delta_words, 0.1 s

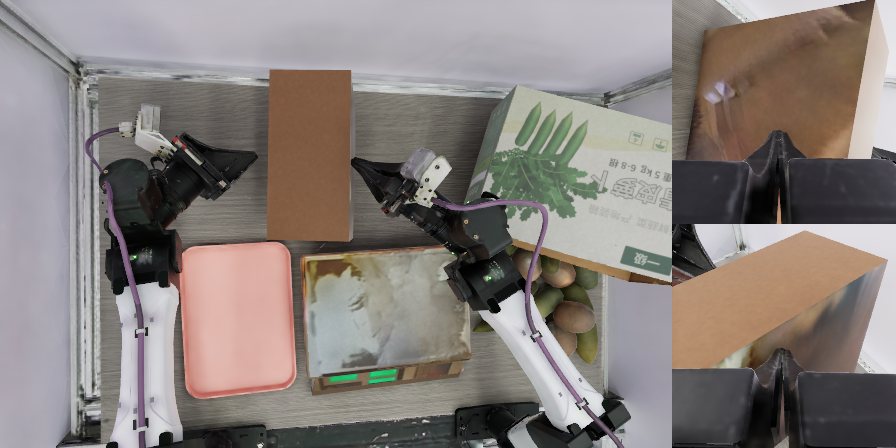R 138 607 84, -77 16 61, 62 -1 79, 0. L -33 667 103, 61 35 71, 36 -92 15, 0. Camera 852, 17 99 -1, 99 -17 0

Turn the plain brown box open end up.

R left 29 up 1 near 5 tipnear 2 cw 1 open 1 L left 15 near 12 tipaway 3 cw 11 tipleft 2
